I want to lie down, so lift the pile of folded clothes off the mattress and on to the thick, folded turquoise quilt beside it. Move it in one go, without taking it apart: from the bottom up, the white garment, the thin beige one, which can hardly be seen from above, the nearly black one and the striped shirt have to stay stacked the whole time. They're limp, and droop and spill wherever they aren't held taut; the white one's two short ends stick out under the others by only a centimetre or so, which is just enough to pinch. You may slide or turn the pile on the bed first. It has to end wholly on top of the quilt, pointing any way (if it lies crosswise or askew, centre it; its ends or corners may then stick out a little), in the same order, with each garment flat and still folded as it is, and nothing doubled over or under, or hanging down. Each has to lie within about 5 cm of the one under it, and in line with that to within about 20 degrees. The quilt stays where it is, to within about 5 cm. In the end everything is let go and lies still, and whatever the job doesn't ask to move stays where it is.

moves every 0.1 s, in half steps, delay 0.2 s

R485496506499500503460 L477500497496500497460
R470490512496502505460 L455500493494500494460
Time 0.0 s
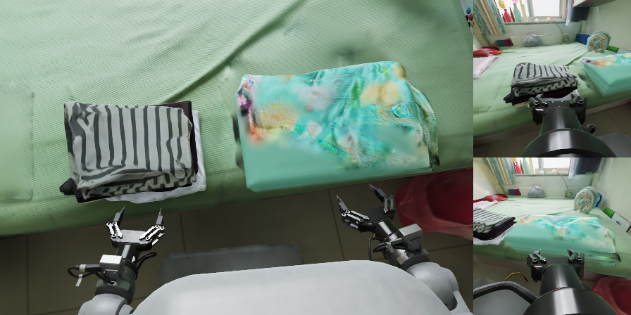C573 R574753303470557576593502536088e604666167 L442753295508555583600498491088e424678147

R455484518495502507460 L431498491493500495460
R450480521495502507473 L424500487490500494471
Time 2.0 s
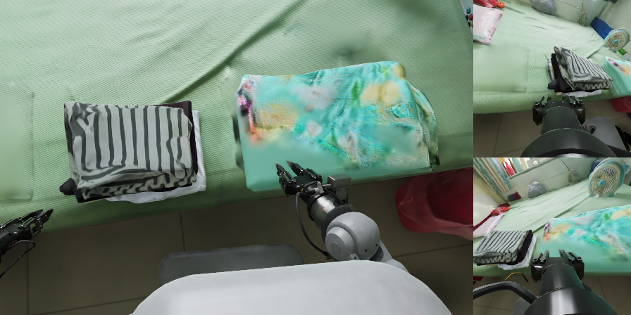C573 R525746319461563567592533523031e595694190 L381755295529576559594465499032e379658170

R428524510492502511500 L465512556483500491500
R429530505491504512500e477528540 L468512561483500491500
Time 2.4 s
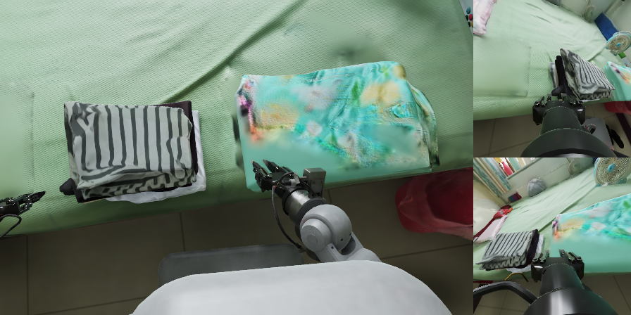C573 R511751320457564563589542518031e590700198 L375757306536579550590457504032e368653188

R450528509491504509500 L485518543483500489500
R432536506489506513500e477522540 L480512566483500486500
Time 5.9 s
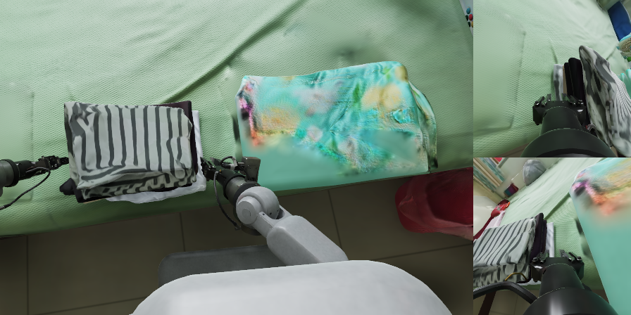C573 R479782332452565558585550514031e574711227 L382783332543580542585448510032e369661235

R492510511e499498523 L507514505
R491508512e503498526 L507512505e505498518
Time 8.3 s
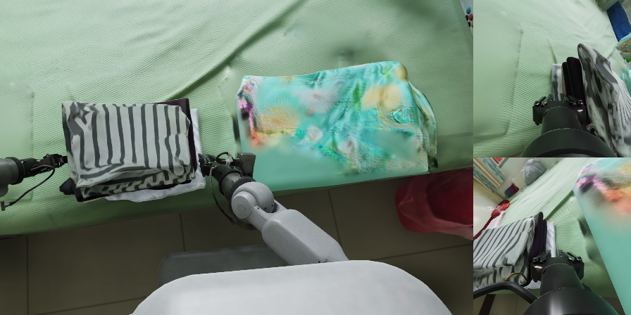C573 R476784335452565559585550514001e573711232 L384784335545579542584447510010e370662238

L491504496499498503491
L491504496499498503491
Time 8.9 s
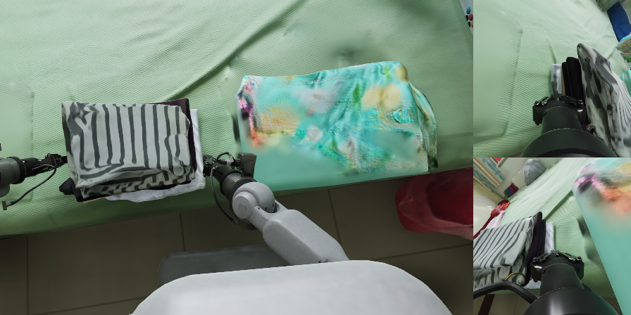C573 R476784335452565559585551514000e573711232 L384785335544579542585448510010e370662238

R493500504 L492506498
R493500504 L492506498
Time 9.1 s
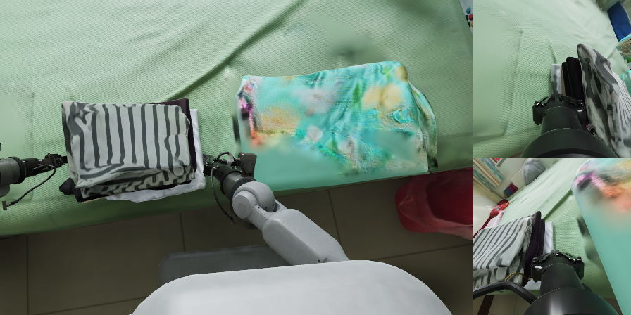C573 R477785335452565559585550514000e573711233 L384785335544579542585448510010e370662238

R492500502 L492506498
R500500500 L500500500500500500491
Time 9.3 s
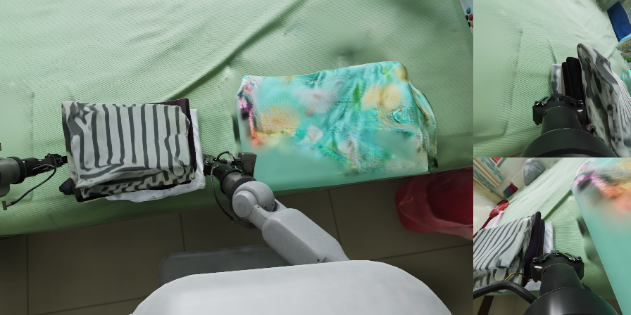C573 R477785336452565559585550514000e572711233 L384785335544579542585448510010e370662238

R500500500
L499498498
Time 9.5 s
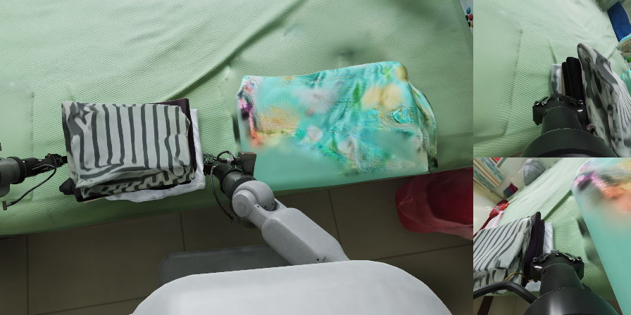C573 R476785336452565559585550514000e572711233 L384785335544579542585448510010e370662238

hold
hold
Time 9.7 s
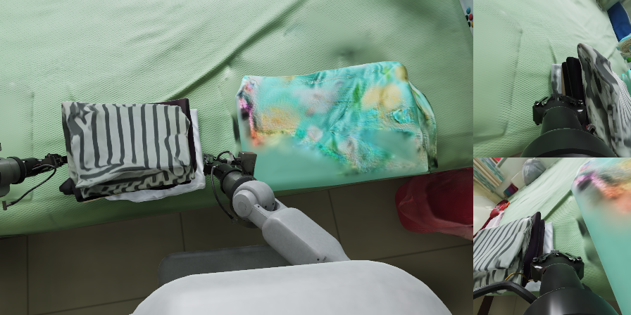C573 R477785336452565559585551514000e572711233 L384785335544579542585448510010e370662238

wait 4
R509486488500500500531
R520472478500500500531
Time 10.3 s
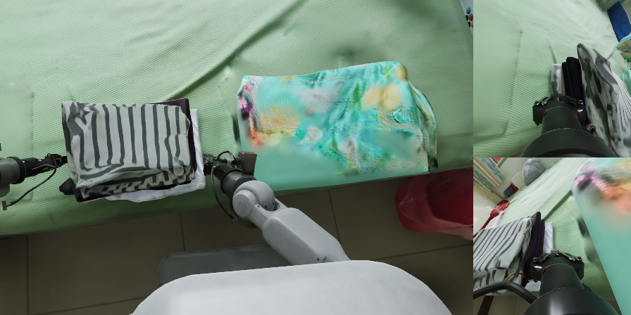C573 R476785336452565559585551514000e573711233 L384784335544579542585448510010e370661238

R522462469501502502524
R513458465500502504507
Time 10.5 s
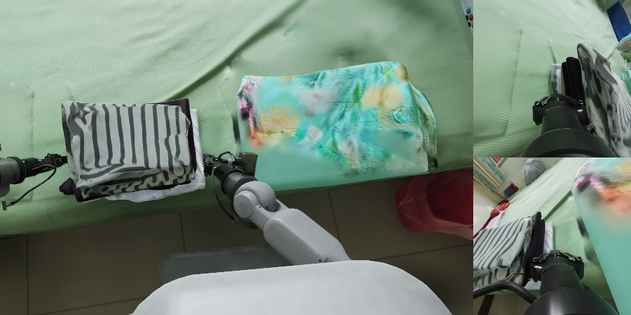C573 R478784335452565559585550514015e574711232 L384784335544579542585448510010e370661238

R507466471
R505474481
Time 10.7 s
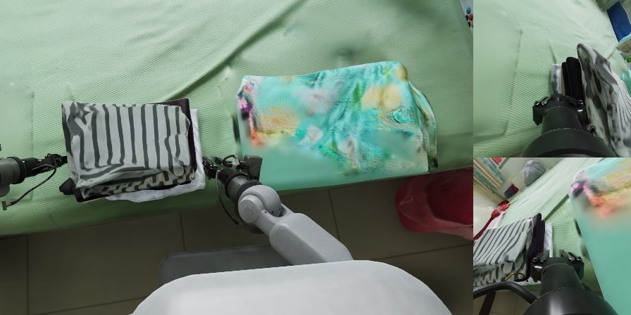C573 R480780330451564559585552514030e578710228 L384784335544579542585448510010e370661238

R503486489
R503494496
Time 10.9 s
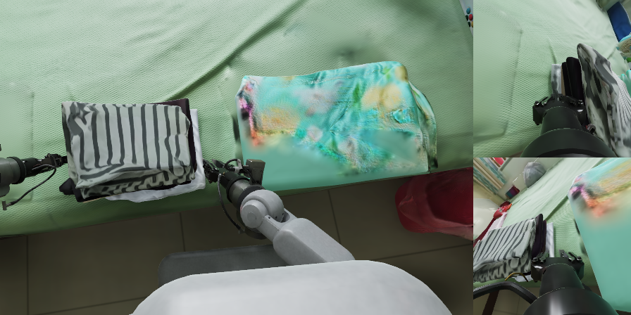C573 R480778329451564559584552514030e579709227 L384784335544579542585448510010e370661238

hold
hold
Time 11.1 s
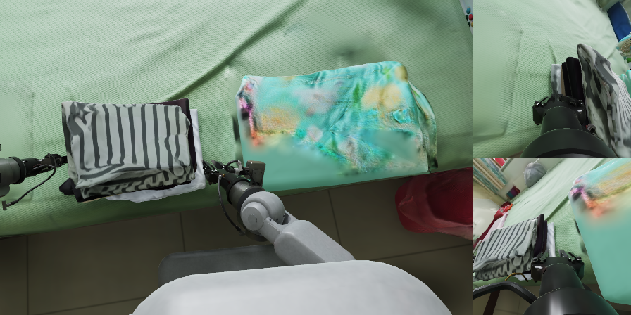C573 R480776328451564559584552514030e580709226 L384784335544579542585448510010e370661238

hold
hold
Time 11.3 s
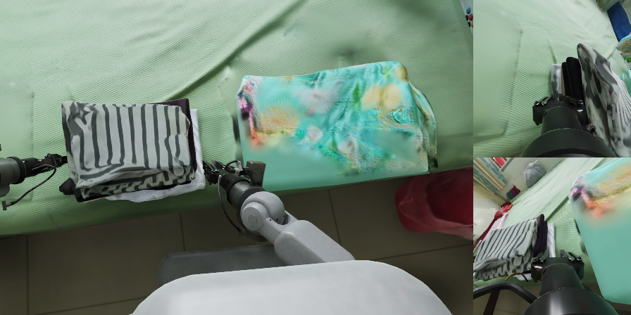C573 R481776328451564559584552514030e580709226 L384784335544579542585448510010e370661238

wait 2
R496510509
R491518517499500503500
R487516518
R488516516
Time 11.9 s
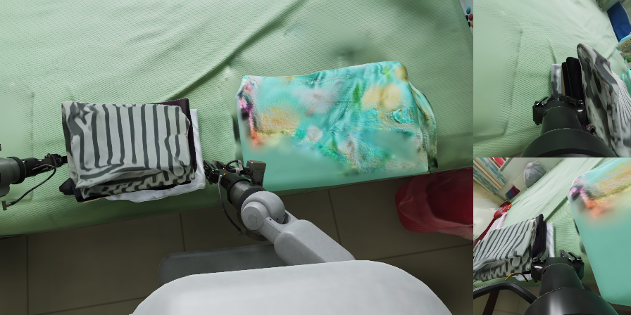C573 R480778329451564559584552514030e579709227 L384784335544579542585448510010e370661238

R485516515
R485516515
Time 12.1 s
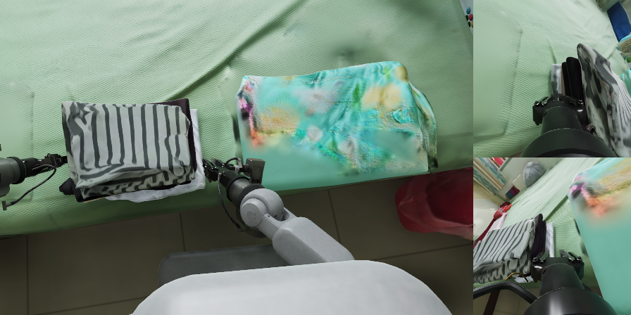C573 R480779330450564559584553513030e578710228 L384784335544579542585448510010e370661238

R486514512
R487512514e495500524
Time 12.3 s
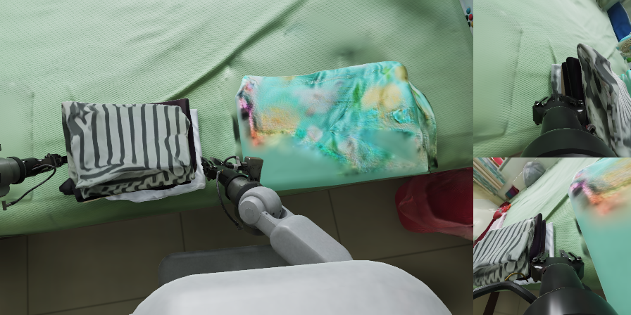C573 R479781332450564559584553513030e577710229 L384784335544579542585448510010e370661238

R486514512e494500526
R491510512
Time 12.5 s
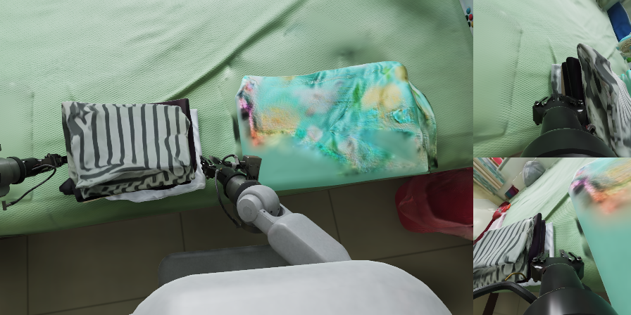C573 R477783333450564559584553513030e575710231 L384784335544579542585448510010e370661238

R490510508
R486506508
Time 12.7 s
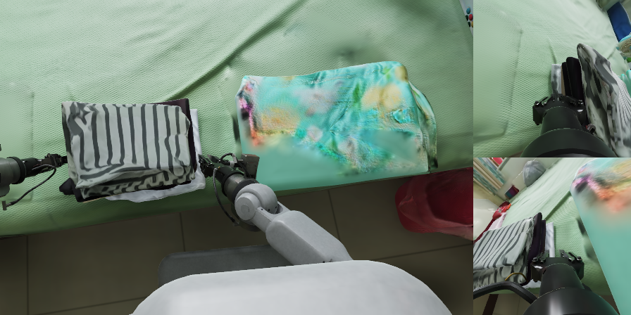C573 R477784335451564559584553513030e575710233 L384784335544579542585448510010e370661238

R488506502
R488506495
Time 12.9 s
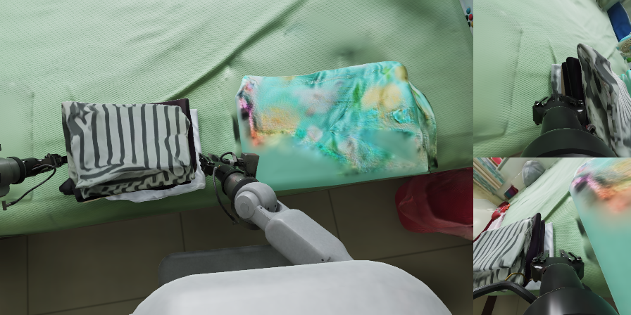C573 R477784336451564560584553513030e574710234 L384784335544579542585448510010e370661238

R490506494
R492506493
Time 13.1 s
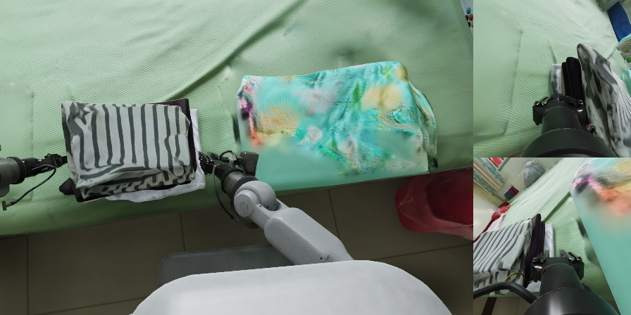C573 R477784337451563560584553513030e574710234 L384784335544579542585448510010e370661238

R491504491
R491504491
R491504491
R491504491
R492504490
R492504490
R500500500500500500500
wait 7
R495502498
R490502499
R490502499
R492502498
R493502495
